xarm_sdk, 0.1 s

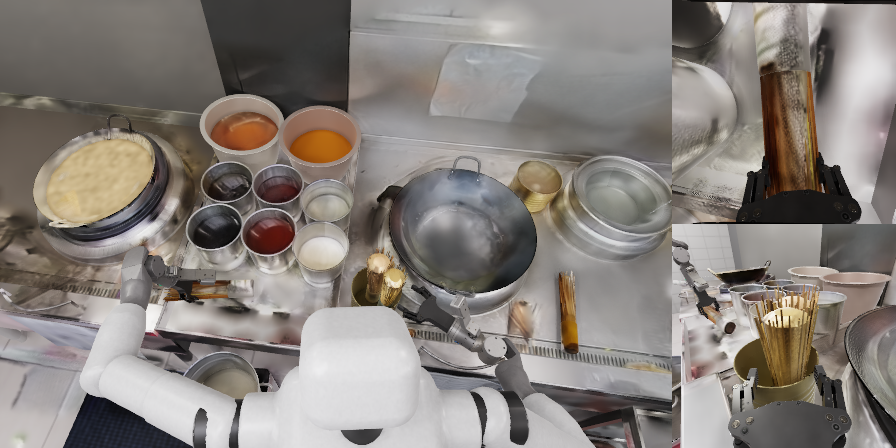R 361 -185 191, 63 78 -4, 78 -63 -1, 68. L 455 465 73, 16 -23 -96, -99 -1 -17, 50. Camera -93 42 1293, 54 -2 -84, -3 -100 1
right.set_servo_cartesian([361.4, -185.1, 190.9, -168.8, -87.4, 39.9])
right.set_gripper_position(796)
left.set_servo_cartesian([454.8, 464.9, 73.1, -170.1, -13.5, -91.6])
left.set_gripper_position(590)

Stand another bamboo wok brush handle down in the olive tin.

right.set_servo_cartesian([332.2, -196.1, 209.8, -164.3, -85.4, 36.4])
right.set_gripper_position(811)
left.set_servo_cartesian([448.4, 448.8, 102.2, -168.8, -10.9, -95.0])
left.set_gripper_position(110)
